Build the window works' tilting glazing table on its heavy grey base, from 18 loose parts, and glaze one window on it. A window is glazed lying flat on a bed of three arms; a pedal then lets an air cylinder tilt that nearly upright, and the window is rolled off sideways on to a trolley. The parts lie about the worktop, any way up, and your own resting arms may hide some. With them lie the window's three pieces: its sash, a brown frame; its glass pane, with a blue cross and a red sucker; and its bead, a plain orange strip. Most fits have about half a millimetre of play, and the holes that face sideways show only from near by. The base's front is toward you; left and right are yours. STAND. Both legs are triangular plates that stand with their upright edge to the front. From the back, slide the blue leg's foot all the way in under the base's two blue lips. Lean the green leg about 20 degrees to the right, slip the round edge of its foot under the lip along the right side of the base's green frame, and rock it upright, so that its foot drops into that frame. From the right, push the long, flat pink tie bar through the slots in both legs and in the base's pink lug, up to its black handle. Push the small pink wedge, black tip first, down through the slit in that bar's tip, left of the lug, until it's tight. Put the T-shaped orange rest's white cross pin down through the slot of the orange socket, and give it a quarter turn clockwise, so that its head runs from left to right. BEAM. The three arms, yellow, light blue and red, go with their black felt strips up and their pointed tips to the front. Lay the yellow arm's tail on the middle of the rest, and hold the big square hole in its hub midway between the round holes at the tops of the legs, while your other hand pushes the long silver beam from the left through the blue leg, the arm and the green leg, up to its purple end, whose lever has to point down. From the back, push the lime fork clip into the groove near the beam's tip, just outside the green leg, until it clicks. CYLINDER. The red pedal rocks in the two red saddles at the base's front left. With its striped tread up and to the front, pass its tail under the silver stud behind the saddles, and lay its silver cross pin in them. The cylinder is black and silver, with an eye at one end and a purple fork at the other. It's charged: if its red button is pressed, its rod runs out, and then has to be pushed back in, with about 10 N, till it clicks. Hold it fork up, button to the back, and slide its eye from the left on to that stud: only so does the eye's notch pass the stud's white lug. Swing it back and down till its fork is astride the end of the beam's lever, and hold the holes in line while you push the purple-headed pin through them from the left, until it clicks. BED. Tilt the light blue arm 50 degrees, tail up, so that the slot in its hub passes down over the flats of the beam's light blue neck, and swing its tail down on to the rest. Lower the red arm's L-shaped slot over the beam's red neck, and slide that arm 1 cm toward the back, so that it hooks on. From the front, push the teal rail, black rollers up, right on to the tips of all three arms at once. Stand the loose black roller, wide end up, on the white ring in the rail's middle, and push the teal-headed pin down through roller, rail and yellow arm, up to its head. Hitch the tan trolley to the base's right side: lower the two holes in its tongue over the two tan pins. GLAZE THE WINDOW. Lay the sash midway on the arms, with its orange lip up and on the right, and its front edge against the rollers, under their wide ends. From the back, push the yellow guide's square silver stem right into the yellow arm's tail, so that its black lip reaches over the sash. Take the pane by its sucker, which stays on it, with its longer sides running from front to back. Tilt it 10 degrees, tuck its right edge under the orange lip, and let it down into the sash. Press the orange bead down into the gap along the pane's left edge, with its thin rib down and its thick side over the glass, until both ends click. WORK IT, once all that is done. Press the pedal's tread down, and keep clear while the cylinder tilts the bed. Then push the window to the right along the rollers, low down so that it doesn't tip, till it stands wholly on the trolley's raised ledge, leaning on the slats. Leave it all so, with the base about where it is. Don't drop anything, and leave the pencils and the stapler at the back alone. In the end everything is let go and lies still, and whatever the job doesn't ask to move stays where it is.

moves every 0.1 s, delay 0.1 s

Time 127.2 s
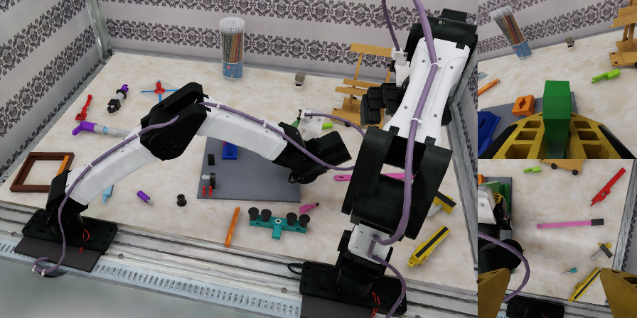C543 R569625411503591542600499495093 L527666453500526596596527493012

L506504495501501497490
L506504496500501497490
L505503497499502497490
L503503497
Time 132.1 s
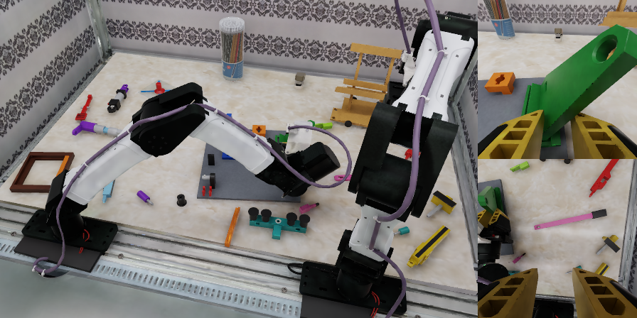C543 R574630416500594533597508476034 L528673448514530594599500485025

R521509518496525510500 L483471503508490501500
R521510518496525510500 L480470497508490501500
R522511519496525510500 L479469491508490503500
R523514517496525509500 L478466490509490503500
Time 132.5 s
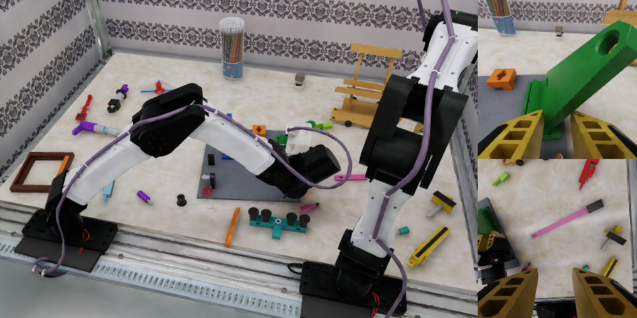C543 R581635420497597526587515453034 L527674444513532594599499486025

R522515516496525509500 L478461492510490503500
R522517516496525509500 L472453495511489501500
R523517516495525509500 L467444495512489500500
R521517514496523508500 L460433498512490501500
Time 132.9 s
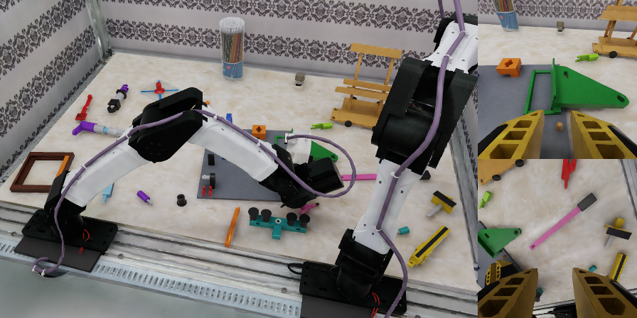C543 R587641424494598520574518435034 L526674438512533594599499488025

R513510510498516505500 L466431503512491500500
R506503506500509503500 L472434508513492499500
R507503507499510503500 L467434509513492501500
R511508509498512504500 L460436507512492504500
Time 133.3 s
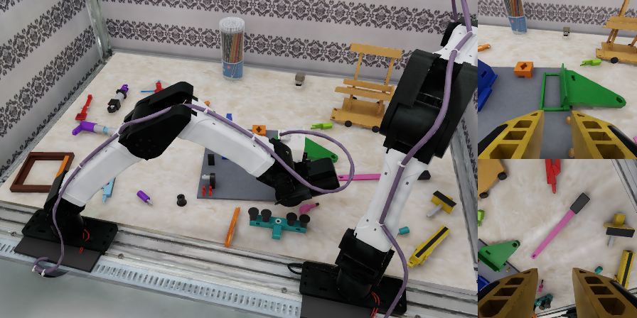C543 R591645426493598517562518424034 L521667435510533594600496491025

R514515509496515506500 L452431513510491507500
R510513505497512505500 L460435514510492505500
R510512505497512505500 L456436521508492507500
R511511506497513505500 L452441526506491510500
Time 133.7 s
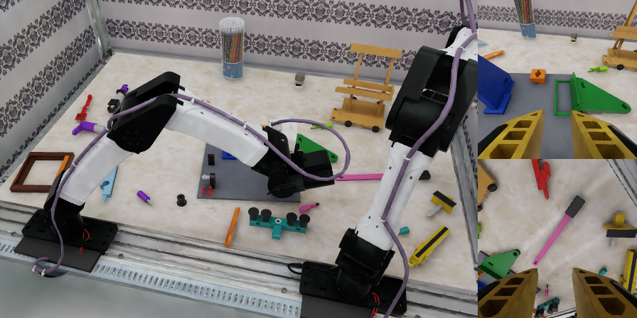C543 R594649427490599514553517417034 L515658435506534594600498494025

R513516508496515506500 L446445533502491512500
R509514505497512505500 L454451532503491510500
R509514505497513506500 L451454535500491511500
R509513505497513505500 L452457533499493513500
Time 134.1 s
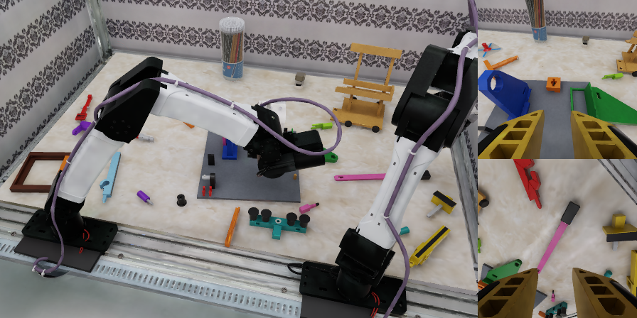C543 R598654429489599512542516411034 L507653440499540592600503500025

R512518506495515506500 L447457536496493515500
R512522505494516507500 L442455539494494517500
R508515504496512506500 L451458530497495515500
R507513502497511505500 L452462526498497516500
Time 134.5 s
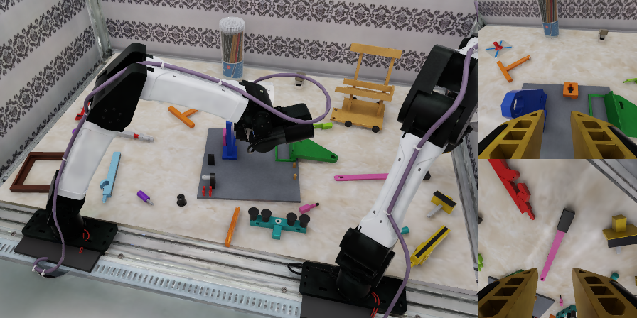C543 R602660430486599508530512405034 L498649449492550586599510504025

R506512502497511505500 L449465525496497517500
R508515503496512505500 L443463529493497517500
R508518503496512506500 L438460533493496516500
R504513502497509505500 L447461526497497514500
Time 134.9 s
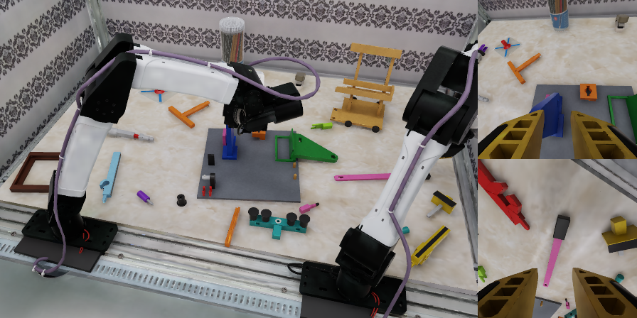C543 R605663430484598506521509403034 L490648455486560579598519504025

R503510502498508504500 L447462521496499514500
R503509502498508504500 L443465520493500514500
R504511502497508504500 L439464521491499514500
R504513502497508505500 L431462523490499513500
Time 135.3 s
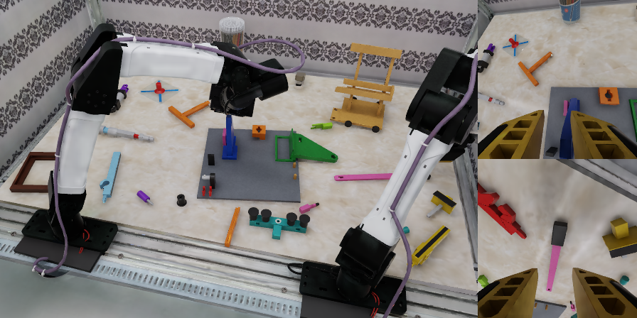C543 R606666430483598505515508401034 L481646461482568571597524501025

R503513501497507505500 L429464520489500513500
R502511501498507505500 L433465515489502512500
R501509501498506504500 L431466511488503511500
R501508501498506504500 L429468507486504511500
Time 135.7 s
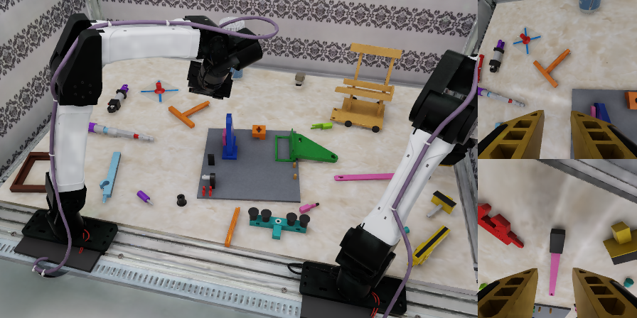C543 R608669430481598504510506401034 L470642467480576561596527498025

R500508501498505504500 L430470505486504510500
R500508501498505504500 L429469501486506508500
R500508500498505504500 L430468497486507506500
R500507500498505504500 L433467494487508504500
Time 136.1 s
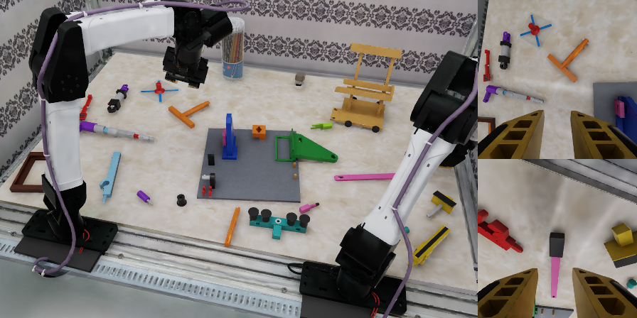C543 R608670430481598503507505400034 L456640470481586548596527491025

R500505500499504504500 L433466489488509502500
R499504500499503504500 L434466485489511500500
R498504501499503503500 L436467483490512499500
R497504501499502504500 L438467478492513498500
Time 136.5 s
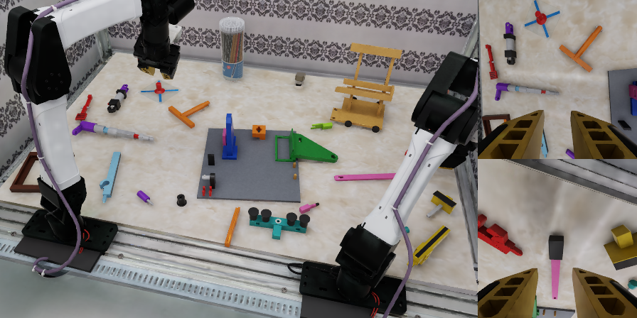C543 R609671430480598503505504400034 L440633471491593535597517480025

R497504500499502504500 L440468473493515496500
R496503500499502503500 L445470471494515496500
R496501498499501503500 L446470468497515495500
R497500498 L449470465500515494500
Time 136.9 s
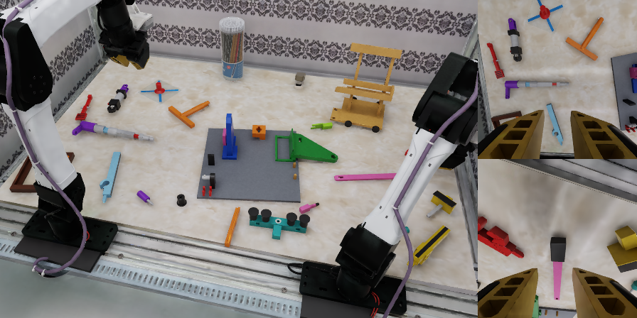C543 R609672431479598504503504400034 L426626469505595530595505470025

R497500497 L454472464502514494500
R497500497 L456473461505512495500
R497499497 L460477458506511496500
R497500497 L470483463505508499500
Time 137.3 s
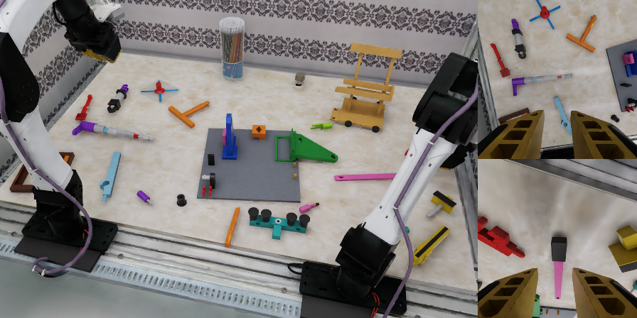C543 R609672431478597504503505400034 L414619463518593533592495462025

R498500497 L475491463506506501500
R499500498 L479498463506504502500
L480500467505502503500
L482500476506500505500
